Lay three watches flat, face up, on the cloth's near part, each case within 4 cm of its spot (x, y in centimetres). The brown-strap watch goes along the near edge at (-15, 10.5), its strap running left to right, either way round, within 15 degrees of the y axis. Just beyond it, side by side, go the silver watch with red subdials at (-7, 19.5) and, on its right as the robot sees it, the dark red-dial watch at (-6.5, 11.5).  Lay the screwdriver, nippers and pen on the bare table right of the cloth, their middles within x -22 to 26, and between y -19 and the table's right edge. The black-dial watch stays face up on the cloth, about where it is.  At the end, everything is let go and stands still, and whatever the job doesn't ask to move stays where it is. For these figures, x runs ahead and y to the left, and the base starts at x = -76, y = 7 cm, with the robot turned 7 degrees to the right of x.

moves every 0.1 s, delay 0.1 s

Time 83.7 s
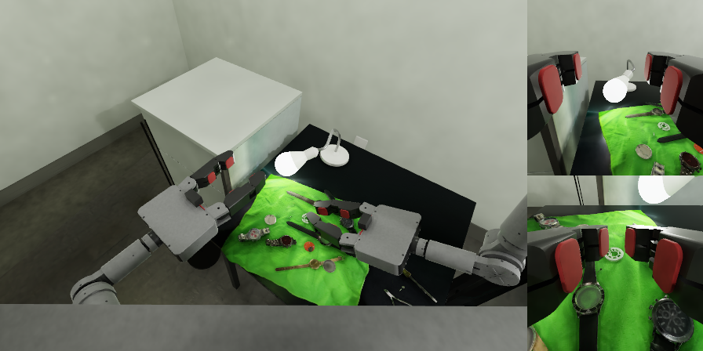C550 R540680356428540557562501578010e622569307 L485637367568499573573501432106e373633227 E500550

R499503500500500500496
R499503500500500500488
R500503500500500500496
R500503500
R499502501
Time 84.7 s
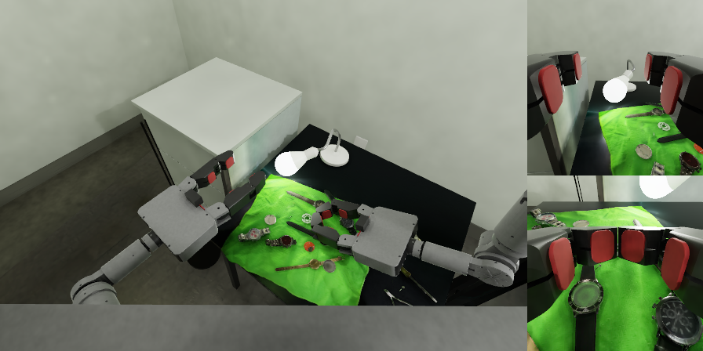C550 R540683356428540557562501578001e621571307 L485637367568499573573501432106e373633227 E500550

R500502500
R500502500
R499502500
R499502500
hold
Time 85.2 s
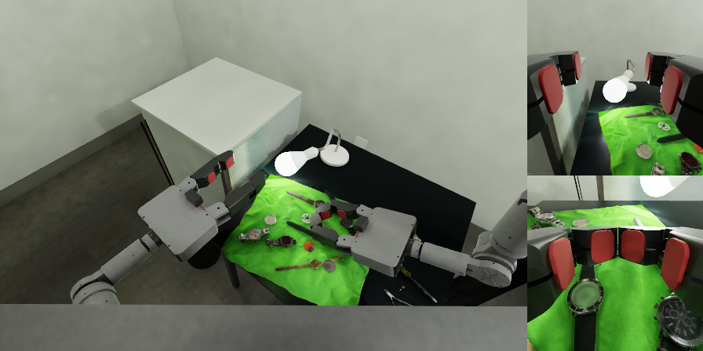C550 R539684356428540557562501578001e621572307 L485637367568499573573501432106e373633227 E500550

hold
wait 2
R503500498500500500514
R505500496499500500511
R502502497499500500510
R500505499
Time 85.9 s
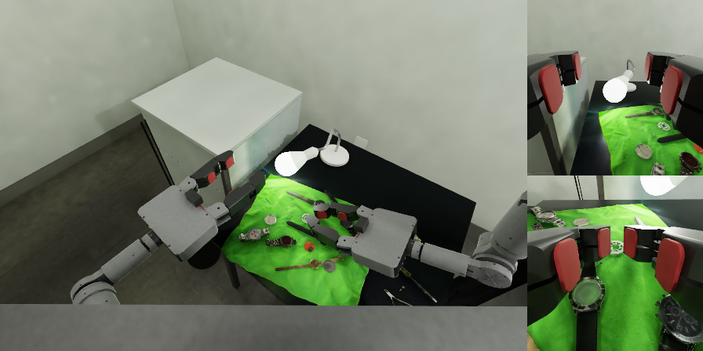C550 R540685355428541556562502578013e621573306 L485637367568499573573501432106e373633227 E500550

R499506500500500500509
R498506501
R497504502
R496503502
R493502504
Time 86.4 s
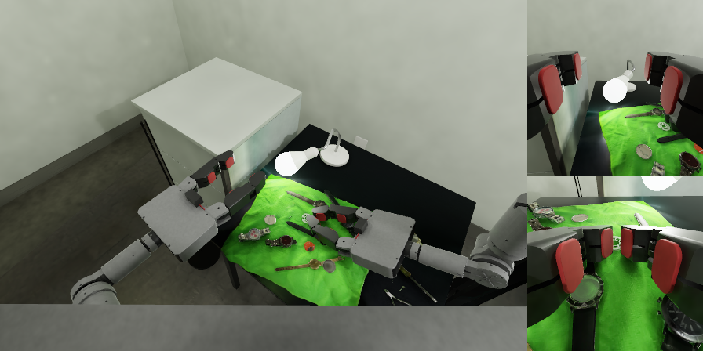C550 R539687356428540557562501578015e620574306 L485637367568499573573501432106e373633227 E500550

R491501505
R490500505
R500500500500500500500
R500500500500500500500
R497505499
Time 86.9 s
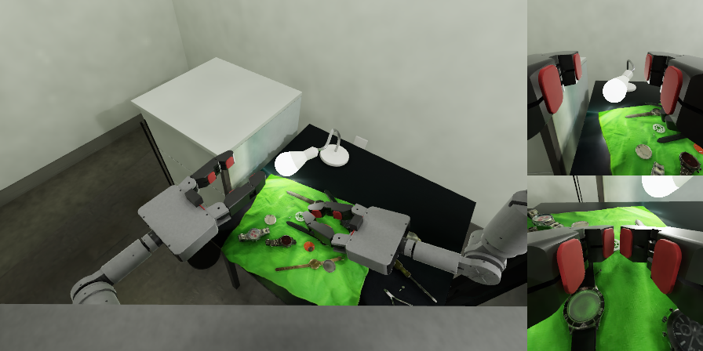C550 R538686358428540557563501578016e619574307 L485637367568499573573501432106e373633227 E500550

R498502500
hold
R500500500500500500506
R500500500500500500506
R500499500500500500506
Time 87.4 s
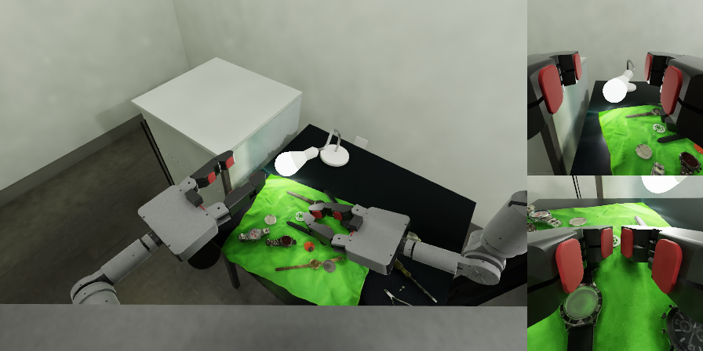C550 R537686358428540557563501578006e618575307 L485637367568499573573501432106e373633227 E500550

R500500500500500500509
R500500500500500500509
R500500500500500500506
hold
hold
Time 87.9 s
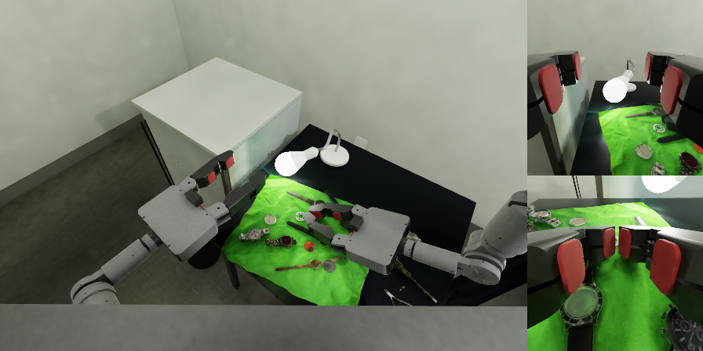C550 R537686358428540557563501578011e618575307 L485637367568499573573501432106e373633227 E500550

hold
hold
hold
hold
R501495499
R503490498500499500500
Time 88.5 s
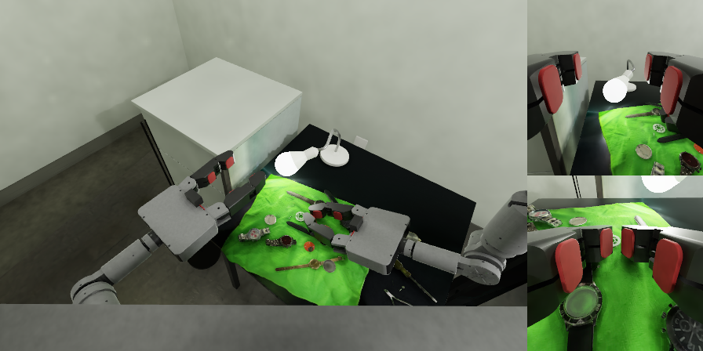C550 R536686357428540557563502578016e619574307 L485637367568499573573501432106e373633227 E500550

R504488499500499500540
R504486502501499501540
R505486503501499501515
R503492502501499501521
R504495504501499502540
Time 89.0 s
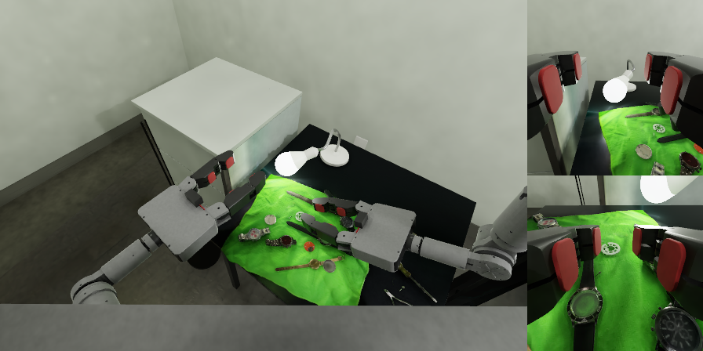C550 R538679358426538556561501579064e621570307 L485637367568499573573501432106e373633227 E500550

R507493507501498502540
R509493508502498502517
R509492508502498503505
R506494505
R506499505501499502500
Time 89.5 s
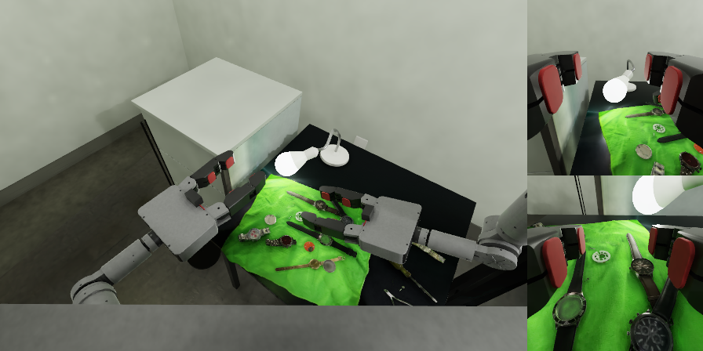C550 R542676362423534554558501581106e623571306 L485637367568499573573501432106e373633227 E500550

R507500507502498503500
R507500507502498502500
R507501506501498502500
R506500505501499502500
R505500504501499502500
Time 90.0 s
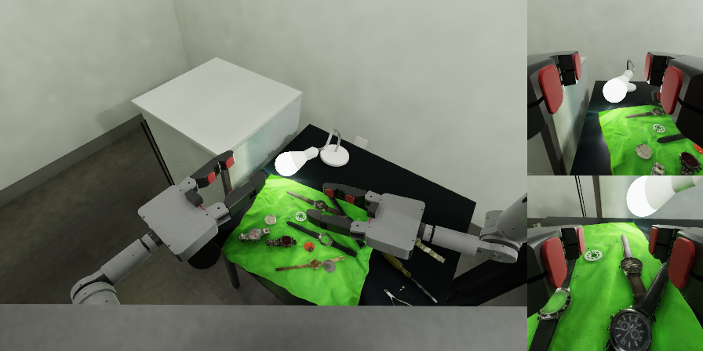C550 R546677365420530553556501583106e624576304 L485637367568499573573501432106e373633227 E500550

R503500503
R502502503501499501500
R502502504
R503503503
R503503503501500501500
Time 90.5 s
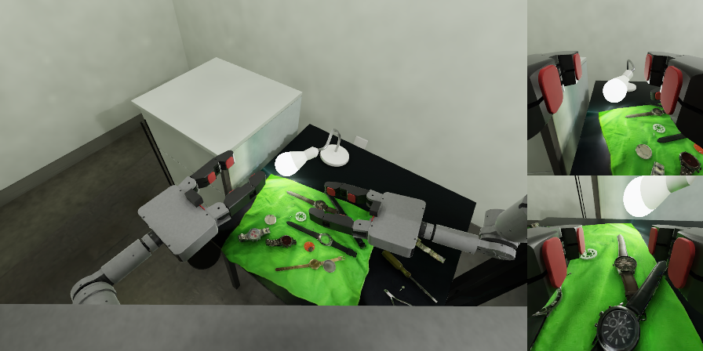C550 R548678367419528552554501584106e625581303 L485637367568499573573501432106e373633227 E500550

R502503503
R502503502
R502502502500499501500
hold
R500502500
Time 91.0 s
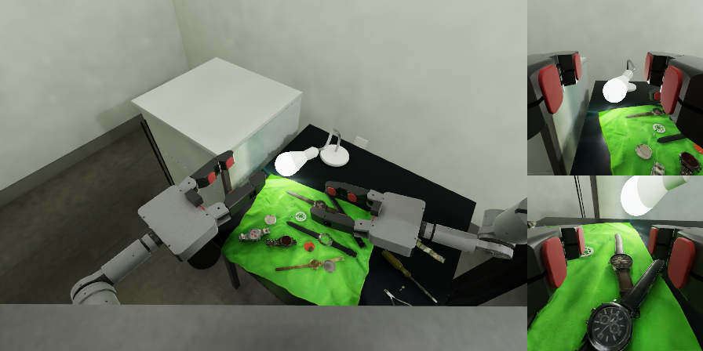C550 R549679368418526551554501584106e625584302 L485637367568499573573501432106e373633227 E500550

R500502500
R500502500
R500502500
R500502500
R500502500
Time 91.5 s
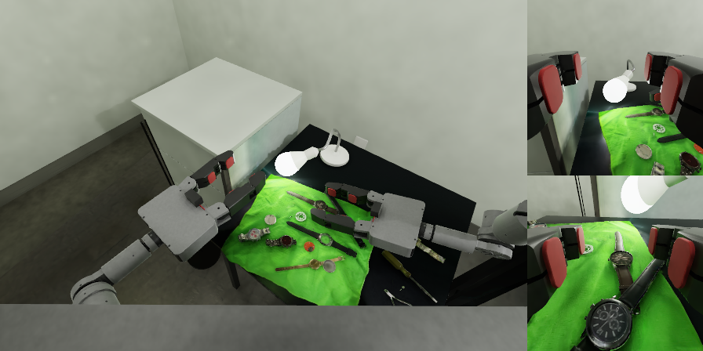C550 R549680368418526551553501585106e625586301 L485637367568499573573501432106e373633227 E500550

R500502500
R500502501
R500502501
R500502500
R500502500
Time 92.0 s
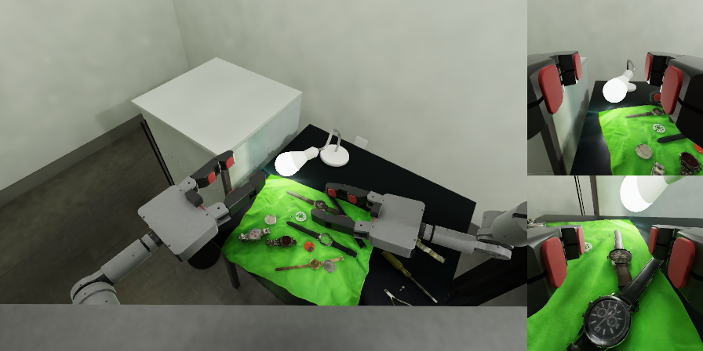C550 R549681368418526551554501584106e625587301 L485637367568499573573501432106e373633227 E500550

R500502500
R500502500
hold
hold
hold
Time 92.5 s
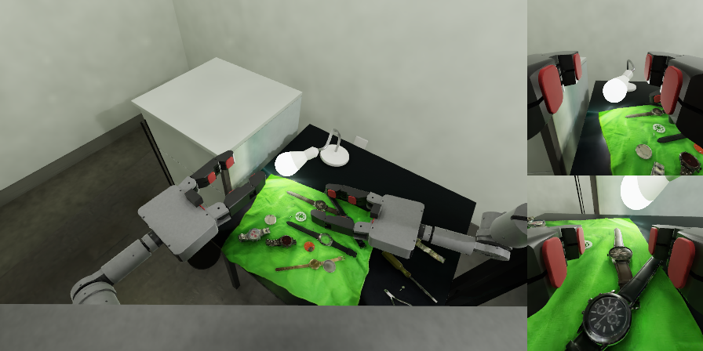C550 R549682368418526551554501584106e625589300 L485637367568499573573501432106e373633227 E500550

hold
R499503503500501500493
R497507505500501500493
R498509502500501500487
R500509500500500500487
R500507500500500500487
R500506499500500500487
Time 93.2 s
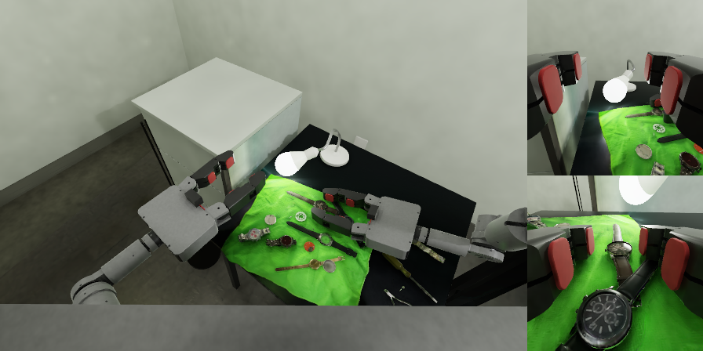C550 R549686369419526552554501584055e624592299 L485637367568499573573501432106e373633228 E500550

R500504500500500500495
R500504500500500500487
R500502499500500500487
R500501500500500500487
R500501500500500500487
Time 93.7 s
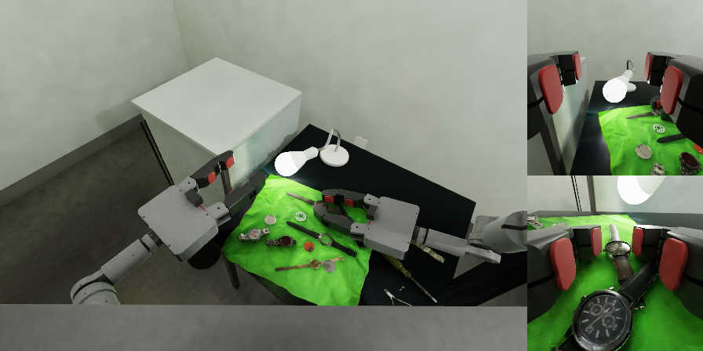C550 R549686370419525553555501584033e623594298 L485637367568499573573501432106e373633227 E500550

R500500500500500500487
R500500500500500500487
R501501499500500500491
R500500500500500500494
R500499500500500500495
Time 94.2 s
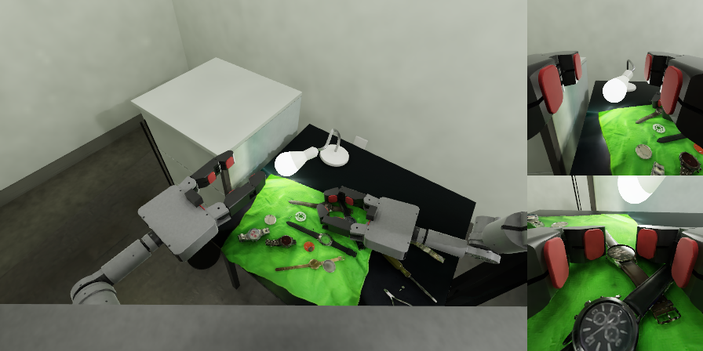C550 R549687370419525553555501584016e623594298 L485637367568499573573501432106e373633227 E500550

R500500500500500500495
R500500500500500500495
R499494500
R498488501
R499492500
R495494503
R489495505
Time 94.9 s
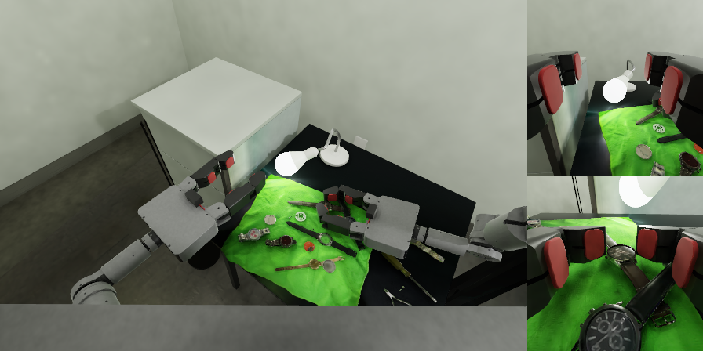C550 R547684369419525553555502584015e623591300 L485637367568499573573501432106e373633228 E500550

R491496504
R491495503
R489494504
R490494504
R493491502
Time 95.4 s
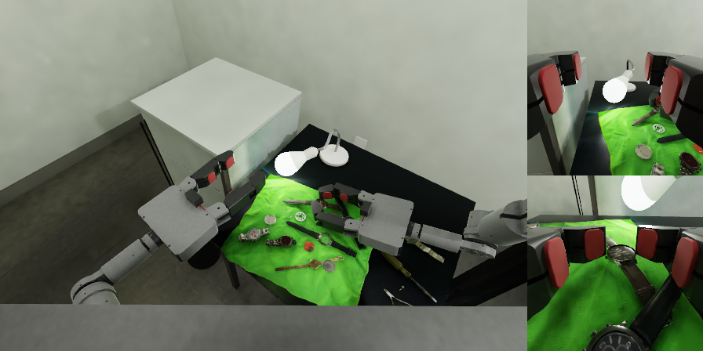C550 R542683371419526552554502584015e621587302 L485637367568499573573501432106e373633227 E500550

R494488500500500500514
R494486501500500500495
R495488501500500500495
R495489498500500500495
R495487496501500500514
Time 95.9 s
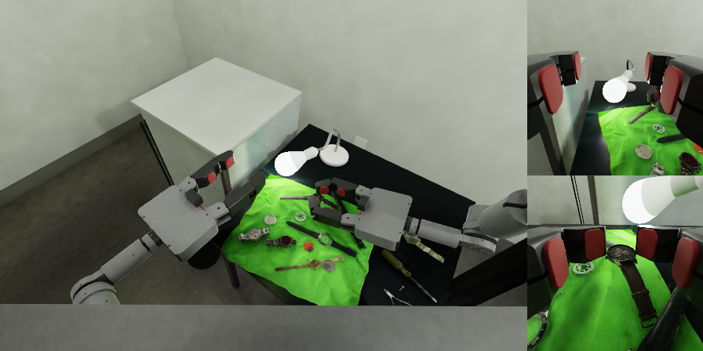C550 R539676371419526553555503583015e620581304 L485637367568499573573501432106e373633227 E500550

R496486497501500500495
R496487497500500500495
R496488496500500500495
R498493498500500500514
R499498500500500500495
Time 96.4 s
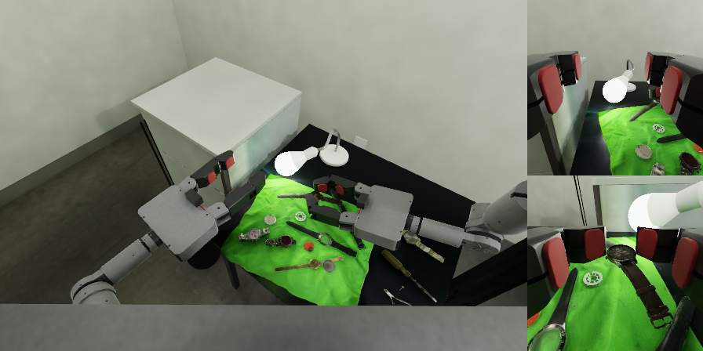C550 R536670369419525553555503584015e620575306 L485637367568499573573501432106e373633227 E500550

R500500500500500500495
R500500500501500500495
R495498498501500501514e498502500
R482497490501500503495e493507500
R467494481502501506495e486516499
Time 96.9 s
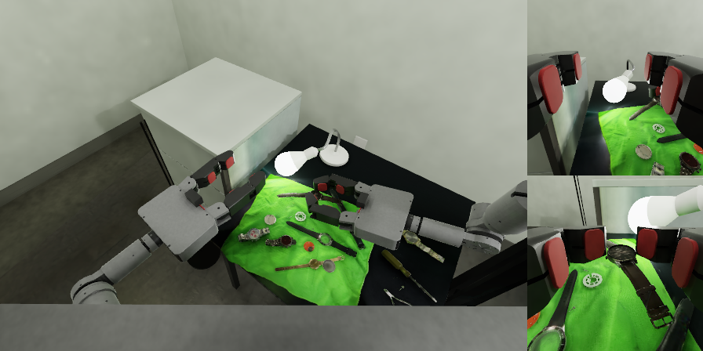C550 R534669368419524553555502583015e618577306 L485637367568499573573501432106e373633228 E500550

R454491473503502509495e478524498
R448490468503504510514e472531495
R449490464502507509495e468534492
R454491463502510508495e465536487
R461496462501513505495e463538482
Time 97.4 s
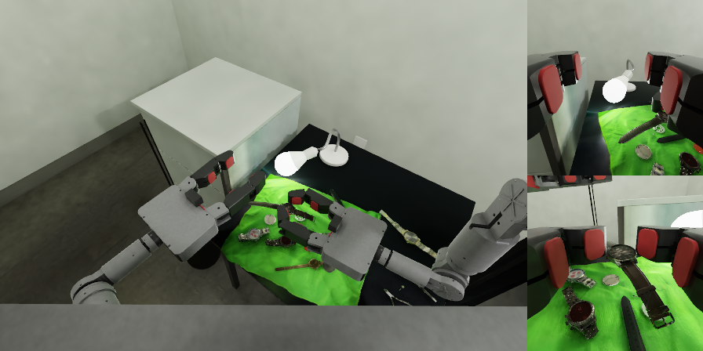C550 R508665351422507562562507578015e604591302 L485637367568499573573501432106e373633227 E500550

R468500461499514502514e462536479
R476505459497514498495e462533476
R485509459496514494495e464528474
R490511458495512492495e467525473
R494512460494510491514e471519475
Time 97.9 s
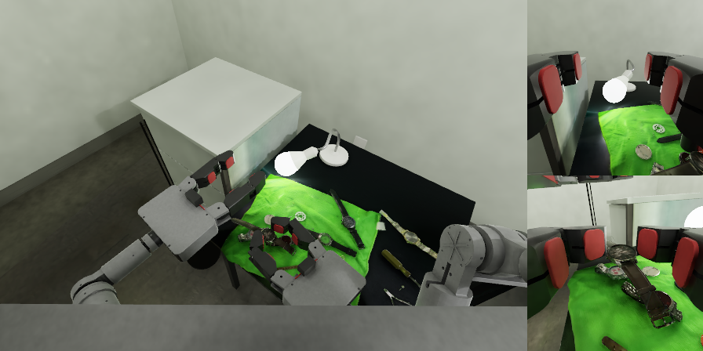C550 R497668329440515579580506560015e586607291 L485637367568499573573501432106e373633227 E500550

R496511465494507491495e476514478
R498508473496504493495e483510484
R500504484498503496495e490506489
R501502494499501498514e496503495
R500501498500500499496
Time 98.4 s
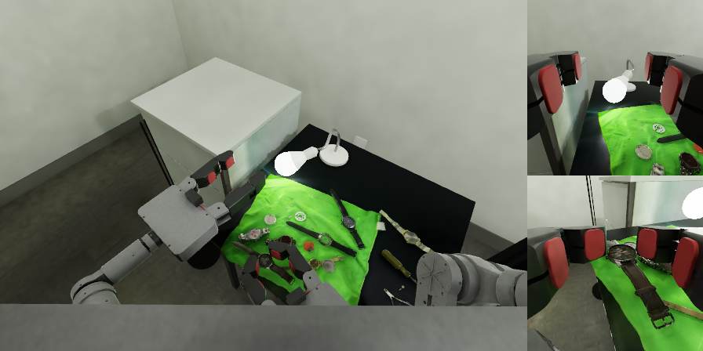C550 R495672317449526582585502553014e577613283 L485637367568499573573501432106e373633227 E500550

hold
hold
R501500501500500500514
R501500500500500500496
R499506500
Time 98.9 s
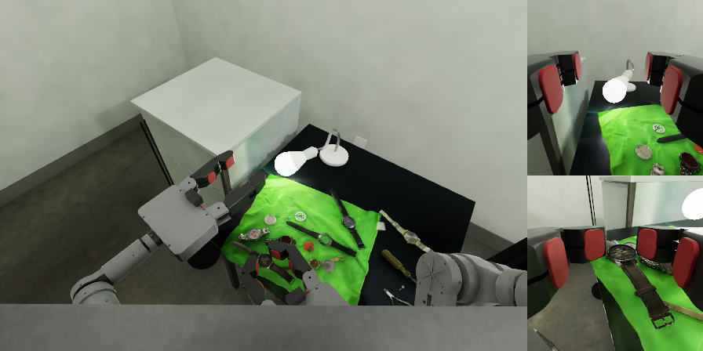C550 R495672318449526582585501553014e577613283 L485637367568499573573501432106e373633227 E500550

R498512500500499500500
R498514499500498500514
R498514499500498500496
R499509499e510506498
R499509500500498500500e512506498
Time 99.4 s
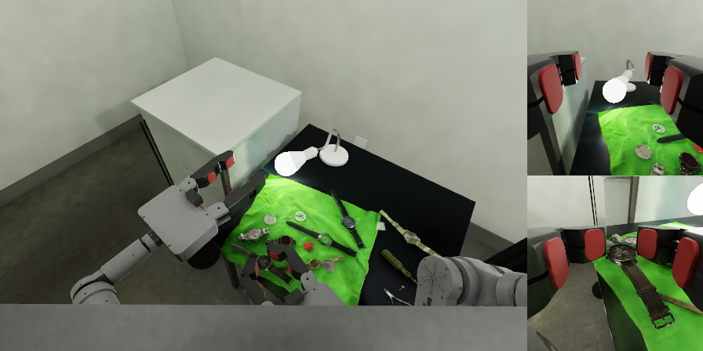C550 R494677317447526581584501555014e579615282 L485637367568499573573501432106e373633227 E500550

R499512499500498500514
R499514499500498500496
R498514499
R499510499
R500507499500499500514
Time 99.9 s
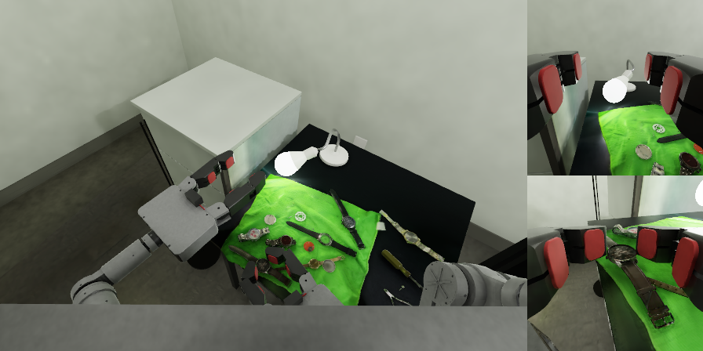C550 R494684317445526579582500557014e582617280 L485637367568499573573501432106e373633227 E500550

R500507500500499500496
R502502497500500500540
R504496494500500500540e508504498
R504491495500500500540e509502501
R503488497500500500534
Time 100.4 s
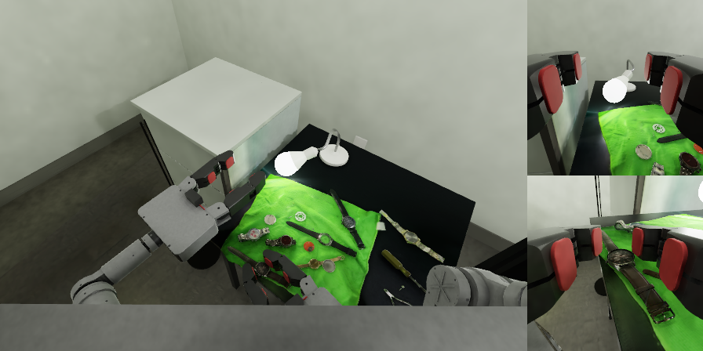C550 R495684315444526579582500558062e583618280 L485637367568499573573501432106e373633228 E500550

R502486498500500500520
R502491499
R501491500500500500527
R500488500500500500522
R500488500500500500506
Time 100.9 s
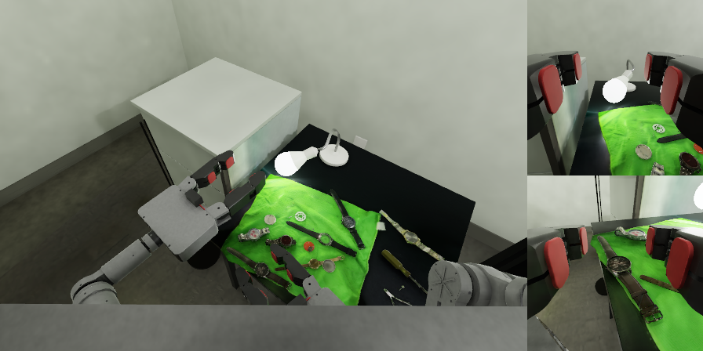C550 R495678314444526579582500558106e584617281 L485637367568499573573501432106e373633228 E500550

R500494500
hold
hold
hold
R504490491e501501499
R513469474500499501500e501503496
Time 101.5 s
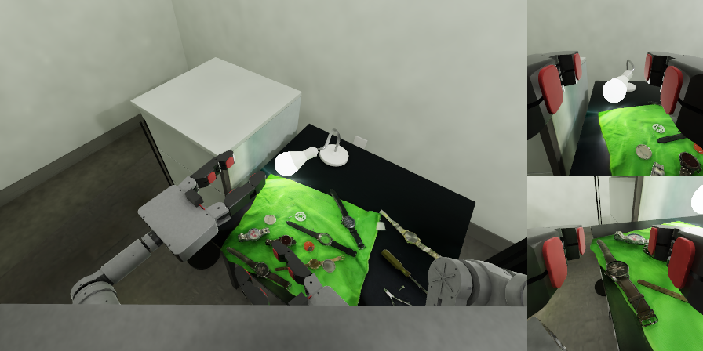C550 R496675314445526579582500557106e584617282 L485637367568499573573501432106e373633227 E500550

R523455467e501505494
R522464476500501500500e500505494
R511485492e500503496
R502497498
hold
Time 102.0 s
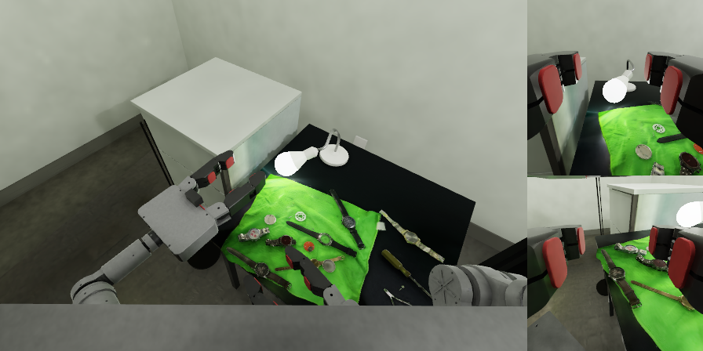C550 R503661303444525579582500557106e584618280 L485637367568499573573501432106e373633228 E500550

hold
hold
hold
hold
hold
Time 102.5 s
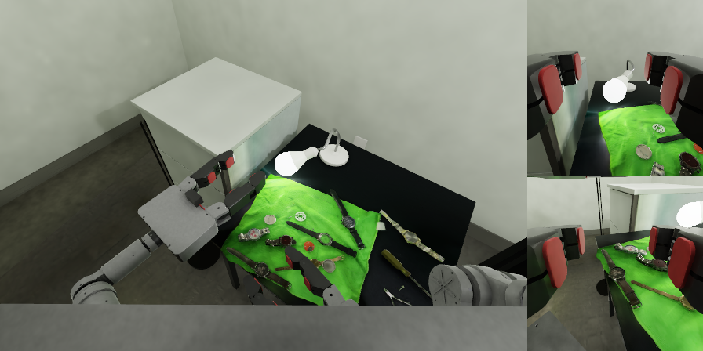C550 R503661303444525579582500557106e584618280 L485637367568499573573501432106e373633228 E500550

hold
hold
hold
hold
hold
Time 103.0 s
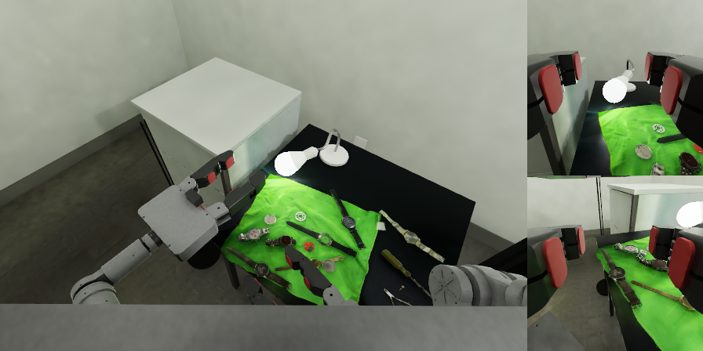C550 R503661303444525579582500557106e584618280 L485637367568499573573501432106e373633228 E500550

hold
hold
hold
hold
hold
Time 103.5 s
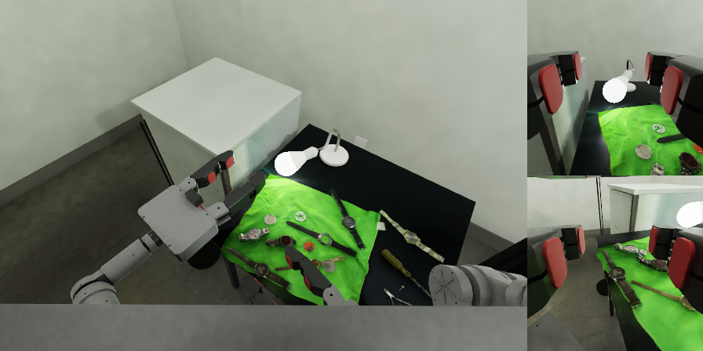C550 R503661303444525579582500557106e584618280 L485637367568499573573501432106e373633228 E500550

done
